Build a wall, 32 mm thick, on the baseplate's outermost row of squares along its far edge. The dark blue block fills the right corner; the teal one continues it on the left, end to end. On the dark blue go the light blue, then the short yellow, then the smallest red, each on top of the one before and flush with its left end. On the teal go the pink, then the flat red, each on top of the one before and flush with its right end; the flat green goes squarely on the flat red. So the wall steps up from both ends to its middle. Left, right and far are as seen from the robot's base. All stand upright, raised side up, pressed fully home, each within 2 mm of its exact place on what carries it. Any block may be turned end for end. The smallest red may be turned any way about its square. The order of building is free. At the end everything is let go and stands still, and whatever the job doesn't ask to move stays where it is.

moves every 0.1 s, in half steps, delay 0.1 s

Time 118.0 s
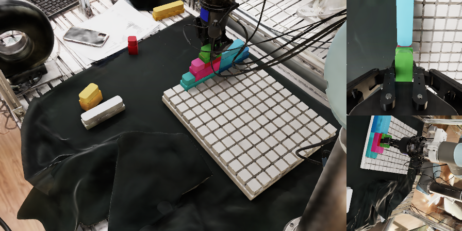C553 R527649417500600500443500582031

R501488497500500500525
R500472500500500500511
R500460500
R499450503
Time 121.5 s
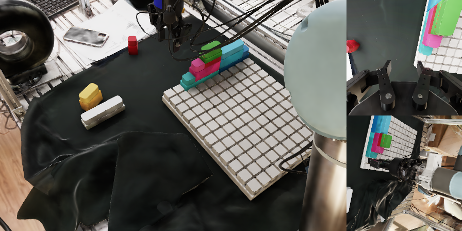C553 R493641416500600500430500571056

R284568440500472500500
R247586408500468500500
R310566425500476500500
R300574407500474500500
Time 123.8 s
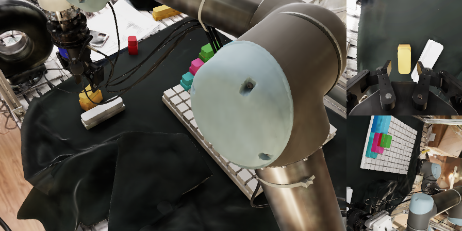C553 R440660397500600500415500552056

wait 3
R498510501
R498520501
R498528501
R500534500
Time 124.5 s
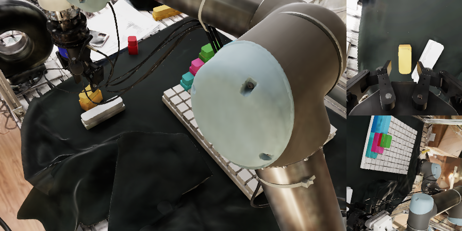C553 R440660397500600500415500552056

R499536498
R501538497
R501534497
R501532497
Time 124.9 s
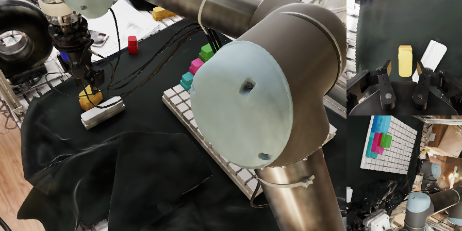C553 R440663397500600500415500552056

R501530497
R501528497
R501526497
R499524498
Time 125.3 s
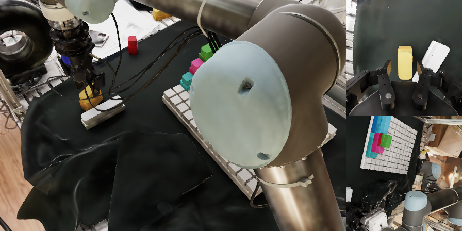C553 R440666397500600500415500552056

R499524498
R499522498
R501520497
R501520497
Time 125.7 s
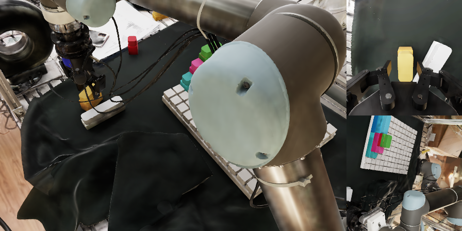C553 R440668397500600500415500552056

R501518497
R502518499
R502516499
R502516499
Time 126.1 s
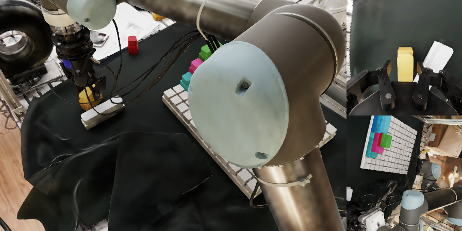C553 R440669397500600500415500552056

R501516497
R501516497
R501516497
R502516499
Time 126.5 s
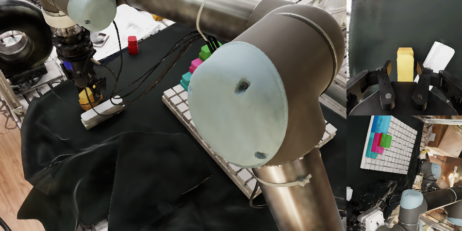C553 R440670397500600500415500552056

R502516499
R502516499
R502516499
R501514497
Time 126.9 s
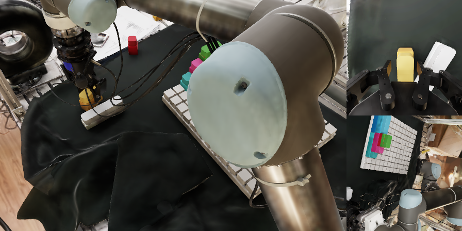C553 R440671397500600500415500552056

R501512497
R501510497
R502508499
R500508500
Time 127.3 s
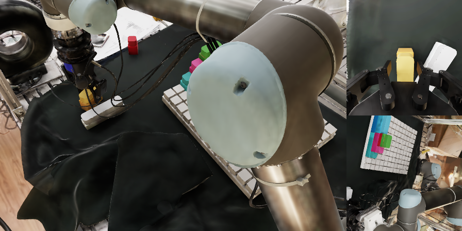C553 R440672397500600500415500552056

R500506500
hold
hold
hold
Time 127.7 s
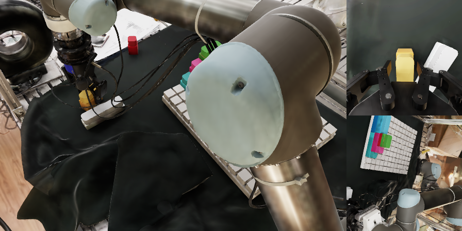C553 R440673397500600500415500552056

hold
R500496500
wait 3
R500498500500500500460
R500498500500500500460
R500498500500500500460
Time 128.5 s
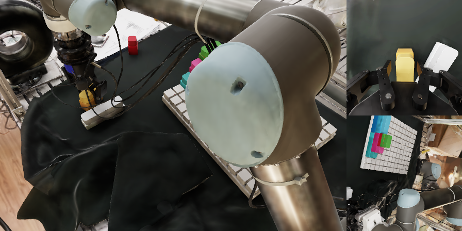C553 R440673397500600500415500552056

hold
R500498500500500500460
R500500500500500500465
R500488500500500500469
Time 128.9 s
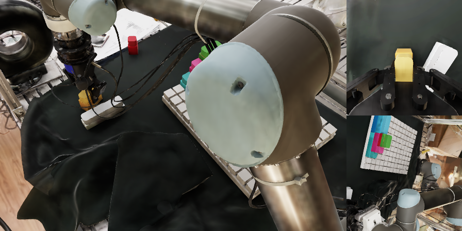C553 R440673397500600500415500552032

R500476500500500500469
R500466500500500500469
R500458500
R500454500
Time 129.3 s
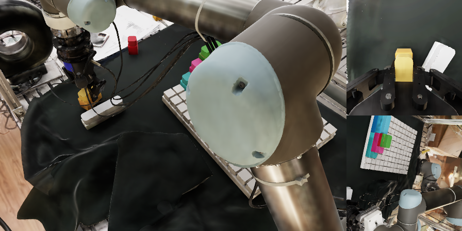C553 R440671397500600500415500552032

R500462500
R500472500
R500484500
R500492500
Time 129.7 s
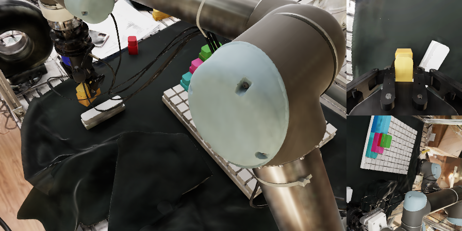C553 R440666397500600500415500552032

hold
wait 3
R519494519500502500490
R573478563500510500490
R658456623500520500490
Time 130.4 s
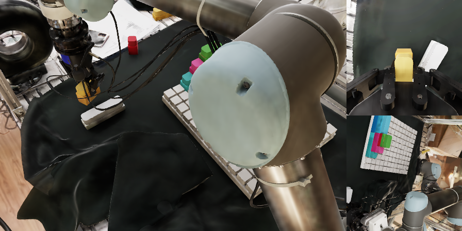C553 R440665397500600500415500552032

R756434679500532500490
R728442655500528500490
R678456614500522500490
R726448620500528500490
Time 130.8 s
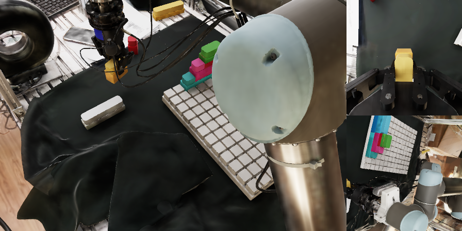C553 R462658414500600500420500560032

R797436629500536500490
R761444610500532500490
R701458578500524500490
R735454570500528500490
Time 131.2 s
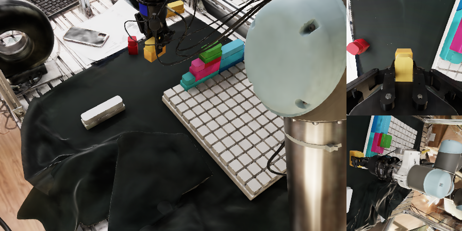C553 R491652429500600500428500570032

R767450561498530501490
R728458547498526501490
R733458537498526501490
R686468522500522500490
